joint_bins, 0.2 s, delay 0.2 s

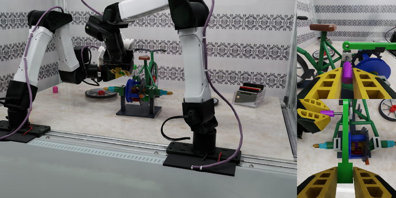R joints 71 99 84 -57 36 63, 216 20 175, 63 4 -77, 4 -100 -2, 21. L joints -10 118 45 79 77 -6, 349 76 144, 5 -100 1, -100 -5 1, 12. Camera -865 -412 398, 92 29 -27, 30 -95 1

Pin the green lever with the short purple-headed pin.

128 128 128 128 128 128 0 128 128 128 128 128 128 22
